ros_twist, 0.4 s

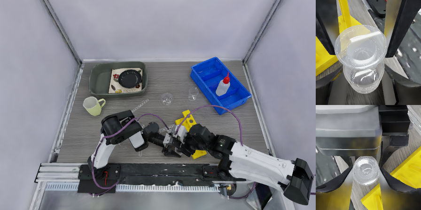R 109 -93 91, 26 69 -68, 94 -35 1, 38. L 106 -100 21, -34 -93 -14, -94 34 1, 45. Camera -171 -10 951, 51 3 -86, 1 -100 -2

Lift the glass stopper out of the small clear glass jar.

right_twist: {linear: {x: 0.002, y: -0.001, z: 0.032}, angular: {x: -0.01, y: 0.00, z: 0.00}}
right_gripper: {position: 0.000}
left_twist: {linear: {x: 0.001, y: -0.001, z: -0.001}, angular: {x: 0.02, y: 0.00, z: 0.00}}
left_gripper: {position: 0.000}
